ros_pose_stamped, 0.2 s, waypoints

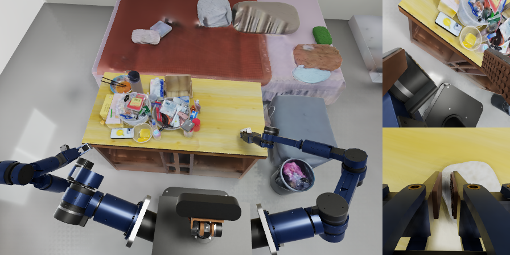R 560 -271 37, 58 17 -80, 27 -96 0, 9. L 231 528 398, 54 -2 -84, 49 -81 33, 75. Camera -81 49 1300, 46 1 -89, 7 -100 2
right_pose: {position: {x: 0.5600, y: -0.2713, z: 0.0367}, orientation: {x: -0.939, y: -0.131, z: -0.316, w: 0.045}}
right_gripper: {position: 0.0088}
left_pose: {position: {x: 0.2307, y: 0.5280, z: 0.3983}, orientation: {x: 0.913, y: 0.296, z: 0.264, w: 0.095}}
left_gripper: {position: 0.0750}

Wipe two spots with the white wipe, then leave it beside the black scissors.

right_pose: {position: {x: 0.5202, y: -0.3080, z: 0.0310}, orientation: {x: -0.942, y: -0.115, z: -0.312, w: 0.040}}
right_gripper: {position: 0.0000}
left_pose: {position: {x: 0.2308, y: 0.5280, z: 0.3983}, orientation: {x: 0.913, y: 0.296, z: 0.264, w: 0.095}}
